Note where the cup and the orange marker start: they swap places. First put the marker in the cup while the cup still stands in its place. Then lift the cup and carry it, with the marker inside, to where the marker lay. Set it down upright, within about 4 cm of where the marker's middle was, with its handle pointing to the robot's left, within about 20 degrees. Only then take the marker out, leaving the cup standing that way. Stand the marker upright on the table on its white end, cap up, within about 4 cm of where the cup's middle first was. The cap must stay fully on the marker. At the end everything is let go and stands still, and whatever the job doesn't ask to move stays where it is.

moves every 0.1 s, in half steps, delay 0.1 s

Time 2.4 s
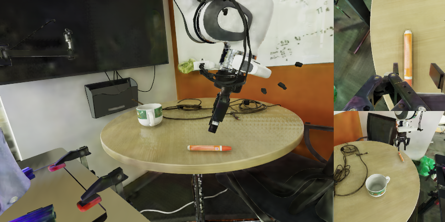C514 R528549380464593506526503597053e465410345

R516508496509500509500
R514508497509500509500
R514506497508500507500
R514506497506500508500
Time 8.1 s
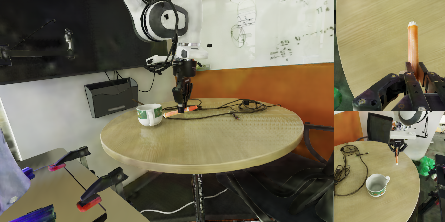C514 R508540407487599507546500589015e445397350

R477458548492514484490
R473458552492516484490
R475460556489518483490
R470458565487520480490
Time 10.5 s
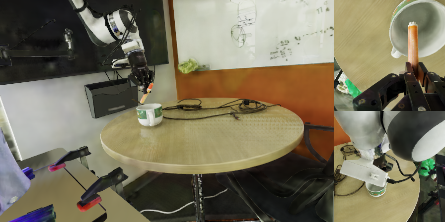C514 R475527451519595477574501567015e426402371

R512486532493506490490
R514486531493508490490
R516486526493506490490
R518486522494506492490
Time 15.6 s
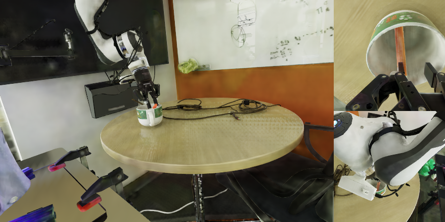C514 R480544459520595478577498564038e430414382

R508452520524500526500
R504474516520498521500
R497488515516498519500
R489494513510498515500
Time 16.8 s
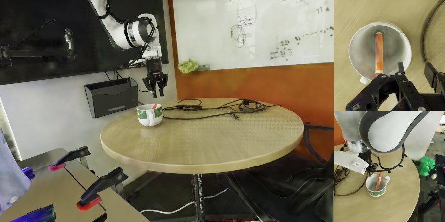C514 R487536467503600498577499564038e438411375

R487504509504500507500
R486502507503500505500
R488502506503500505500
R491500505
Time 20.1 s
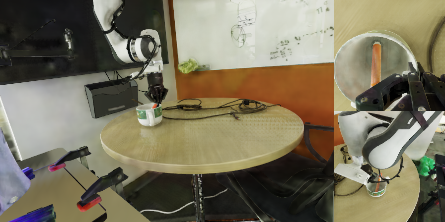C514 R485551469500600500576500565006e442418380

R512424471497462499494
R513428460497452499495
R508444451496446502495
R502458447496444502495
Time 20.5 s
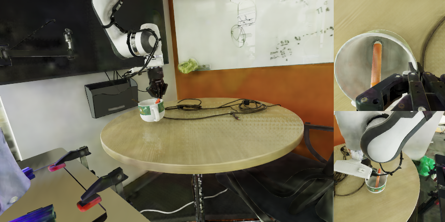C514 R487544469501600501564499577005e441416378

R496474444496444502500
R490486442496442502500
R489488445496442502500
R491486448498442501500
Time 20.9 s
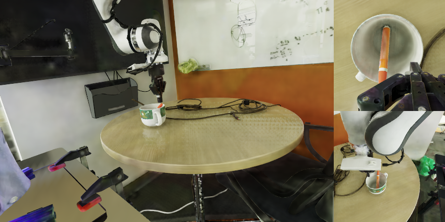C514 R488542465500600500540500592000e443413374

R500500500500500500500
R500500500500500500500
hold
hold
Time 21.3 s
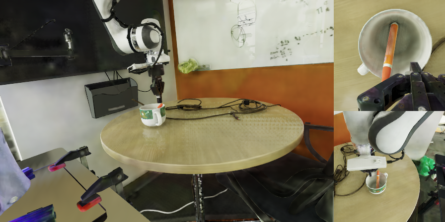C514 R487542463500600499531501595000e443412373

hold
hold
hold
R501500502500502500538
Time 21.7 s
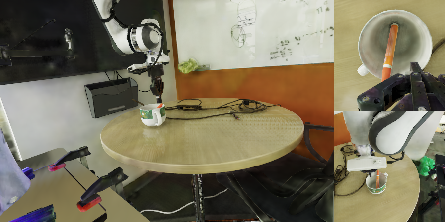C514 R487542463500600499531501595000e444412373

R501500506500506500538
R498498514500518500535
R497498524500530500526
R491502531500538500517
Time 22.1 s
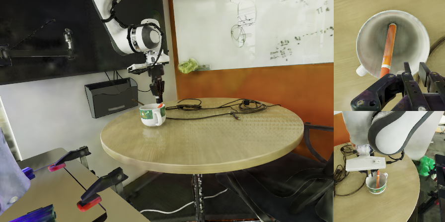C514 R487542464500600500534500594025e444412374

R487508536498544501508
R490526525498538501500
R495542516498530501500
R498552505498520501500
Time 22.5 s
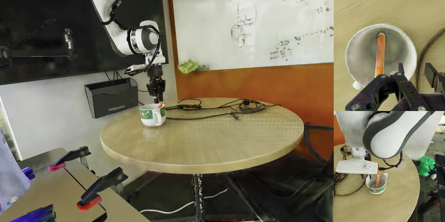C514 R486543469501600500549499587039e443415376

R502554504499512503500
R503546505501508502500
R504538507501508502500
R502522508503508501461
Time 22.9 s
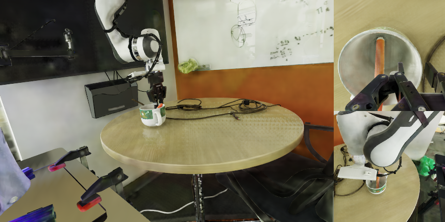C514 R485550468500600499552501585039e444419379

R501510506502508499461
R501502506502506499465
R500498504502506499475
R500498504502506499484
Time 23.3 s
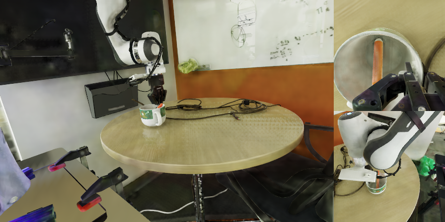C514 R486553469500600499553501585011e445421380

R500500500500506500493
R500500500500504500494
R500500500500502500494
hold
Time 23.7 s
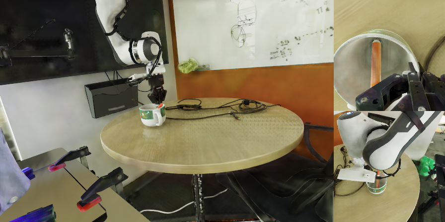C514 R486553469500600499555500584006e444421381

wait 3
R499490498
R499482498
R499466498
R499450498
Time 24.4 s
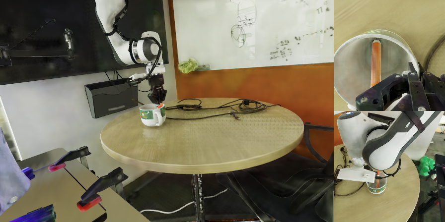C514 R486553470500600499555500583006e444421381

R498454496
R497458495
R496464493
R495468491
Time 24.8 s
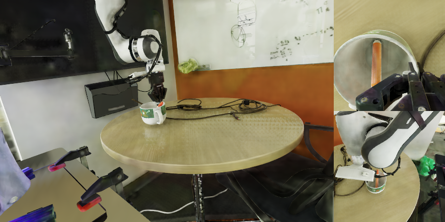C514 R486550470501600500555499583006e443420380

R495474491
R495482491
R495492494
R495500494
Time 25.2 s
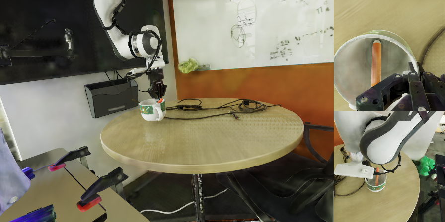C514 R486546470501600499555500583006e443418379

R495504496
R497504499
hold
hold
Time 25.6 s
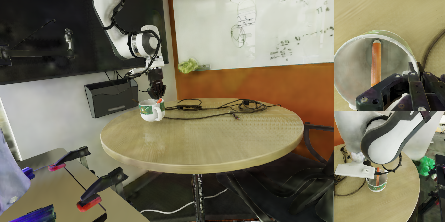C514 R486547469500600499555501583006e443417379

R500500504
hold
hold
hold
R504500503
R504500503
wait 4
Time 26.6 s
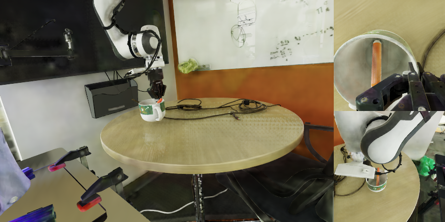C514 R486547469500600499555501584006e443417378

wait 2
R501488497
R503476494
R511470478500486500494
R516466460500472500495
R513476446498460501494
R508484442498452501494
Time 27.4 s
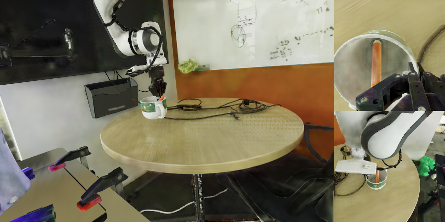C514 R488543468500600501548499588006e443415376

R501492445497448499495
R496496453497444499495
R495498455498444496494
R496498457498444496495
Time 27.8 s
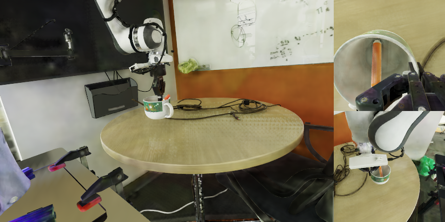C514 R488542462498600500524500597006e445412372

R497496454499442494495
R498496452499442494494
R498494449499442494494
R499494446497444495494
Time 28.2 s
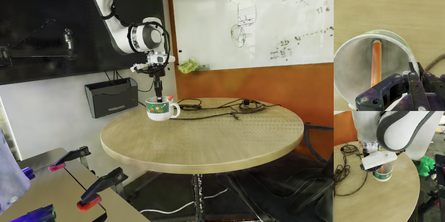C514 R488542457498600501498499600006e446410369

R501494445497444495495
R501494445500444496494
R502494443500442496494
R503494440500442496494
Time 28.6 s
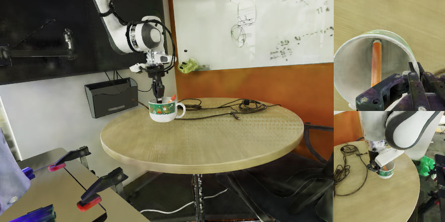C514 R487542450498600500467499594006e447406364

R505492439499442494495
R505492439499442494495
R505490439499442494495
R506490438499444494494
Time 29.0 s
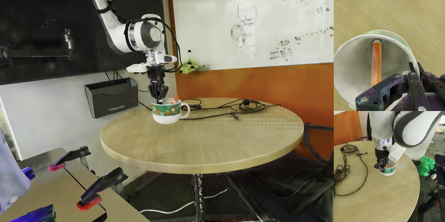C514 R487543442497600500441498581006e448404360

R508490437501444493494
R510490436501444493494
R512490435501442493495
R513490435501442493494
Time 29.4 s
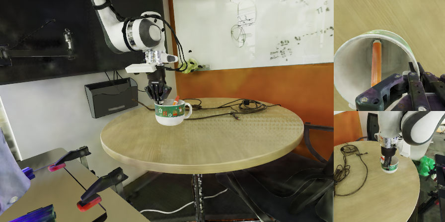C514 R488543434497600500421498561006e448401355

R516488435501442493494
R518488434502442495494
R521488435502442495494
R522488437501442493495
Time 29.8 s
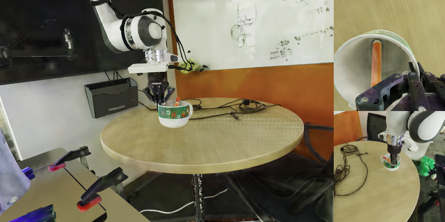C514 R489543424497600500407497535006e447398349

R524486438501444493494
R524486438501444493495
R527486439503442492495
R531486439503442492495
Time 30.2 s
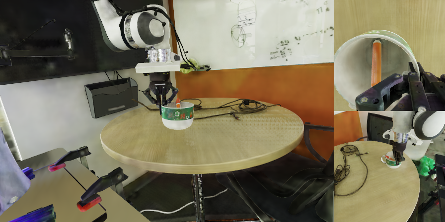C514 R492543414496600499400496508006e447397345

R534486440503442492495
R537486440503442492495
R538486442503442492494
R540486443503442492495
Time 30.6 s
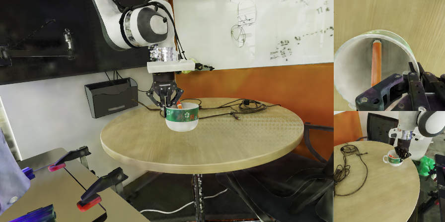C514 R495543406496600499402496482006e447395340

R543486444503442492495
R544486446503442492495
R548486448503442492495
R549486450503442492495
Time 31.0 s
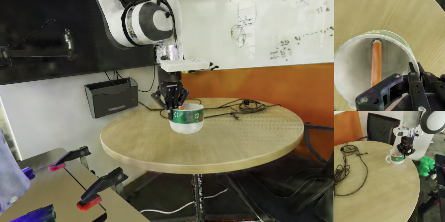C514 R500543395496600500413496452006e447394335

R551486451503442492494
R552486453501442493495
R555488454501442493495
R556488455501444493494
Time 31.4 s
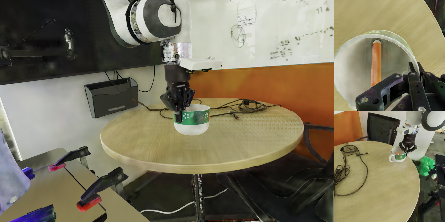C514 R506543386497600500430497429006e448394331

R557488457501444493495
R560488460501442493494
R565490460502442495495
R570492462502442495495
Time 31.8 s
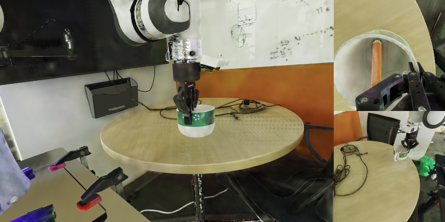C514 R511542378498600500450498413006e449394328

R574506460500446496495
R576522459501448497495
R560542473502462499495
R549558486502474499495
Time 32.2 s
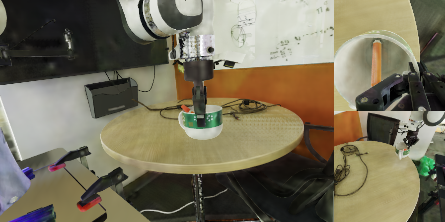C514 R520542369500600499479499402006e451395324

R537556501502486499495
R530548514504492498495
R527538518
R528530519
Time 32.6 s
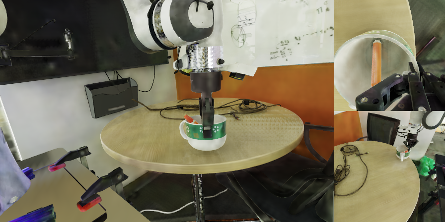C514 R522549366498600499486499401006e458399321

R527520518502498495531
R526514516502500495531
R525510514500500496528
R520510512500500496519
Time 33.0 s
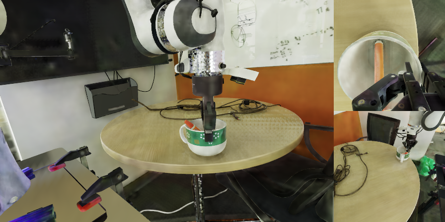C514 R523551367498600500487500401021e460401321

R514512511500500496510
R514514509
R511514508
R508512507
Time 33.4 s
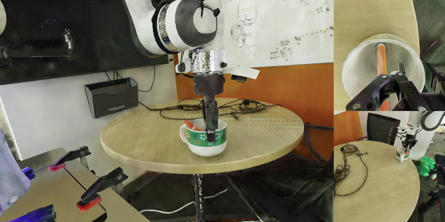C514 R524551368500600500488500401036e460401322

R505510504
R503506501
R500502500
hold
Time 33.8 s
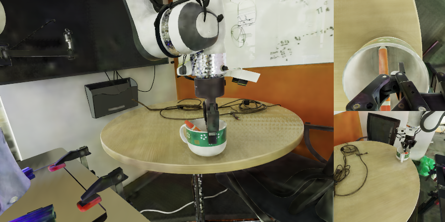C514 R525553368500600500487500401036e462402322

R500496500
R500484500
R499474498
R497442499
R493412499
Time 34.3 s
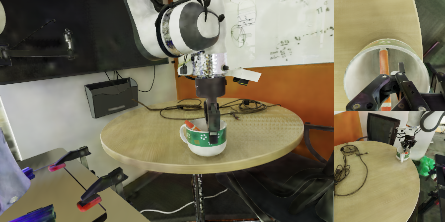C514 R526552369501600500487500401036e462402322

R483396524
R473392548
R466420551496496505500
R466450542496496505500
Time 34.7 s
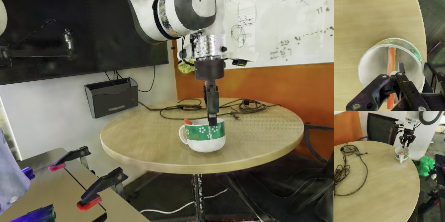C514 R527540375502600501486502401036e455397323

R473474525496496505500
R479488515
R481492512
R482492514
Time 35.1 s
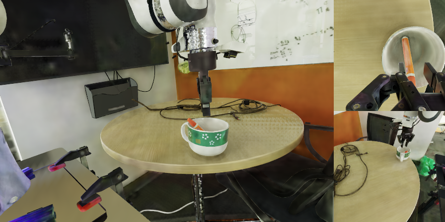C514 R524536380502600500489501401036e452395325

R483492515
R483492515
R486492512
R488494506
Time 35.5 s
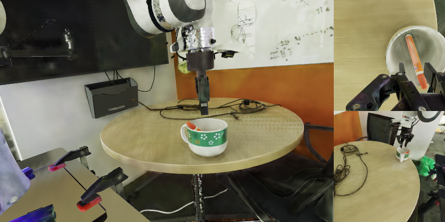C514 R523536383502600500489500401036e452395326

R489494501
R488496499
R488496499
R488496499
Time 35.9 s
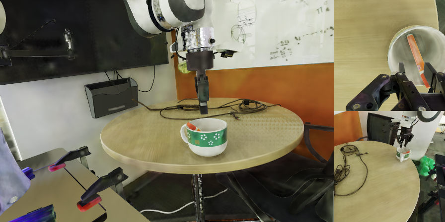C514 R523536383502600500489500401036e452395326

R491496500
R494496501
R496496500
R499498498
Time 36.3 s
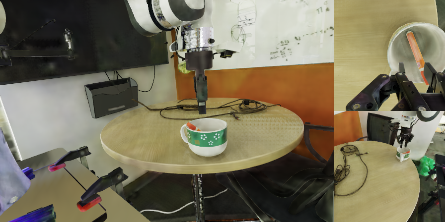C514 R522536383500600499488499401036e452395326

R500498496
R500498496
R500498496
hold
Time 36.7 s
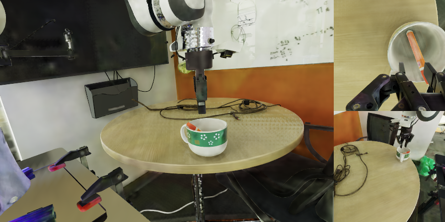C514 R522536383500600499487499401036e452395326

hold
hold
hold
hold
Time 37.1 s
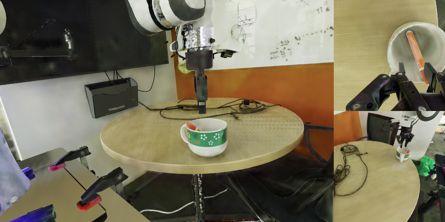C514 R522536383500600499488499401036e452395326

R497500495500496500500
R495502491500494500500
R491506482500484500500
R484510474500478500500
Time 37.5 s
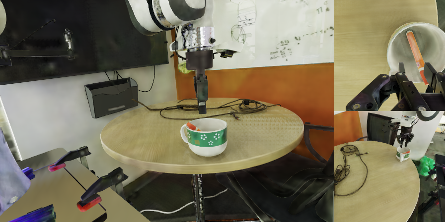C514 R522536383500600500490499400036e452395326

R482520469502468499500
R482526464501460497500
R487542475503460496500
R494554483502460495500
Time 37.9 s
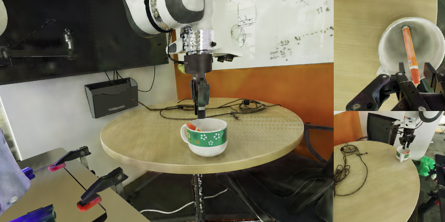C514 R519538378498600499506499400036e452395324

R498566496502472495500
R502574504503482496500
R505570509504492498500
R506562512
